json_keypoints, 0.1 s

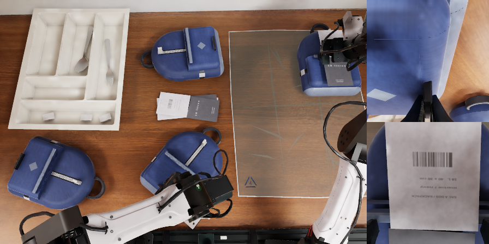R 560 -364 98, 33 3 -94, 7 -100 -1, 92. L 143 121 87, 25 35 -90, -81 59 0, 6. Camera 59 55 896, 32 3 -95, 5 -100 -2
{"right": {"points": [519.6, -367.0, 211.5, 555.9, -308.0, 98.7, 563.6, -419.3, 98.2]}, "left": {"points": [112.9, 78.9, 195.1, 132.4, 128.1, 86.7, 153.3, 112.9, 86.6]}}

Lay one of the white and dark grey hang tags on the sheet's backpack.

{"right": {"points": [519.8, -366.5, 219.1, 556.7, -307.5, 106.4, 564.4, -419.6, 106.2]}, "left": {"points": [112.8, 78.6, 195.0, 134.6, 126.3, 86.6, 150.7, 114.6, 86.5]}}
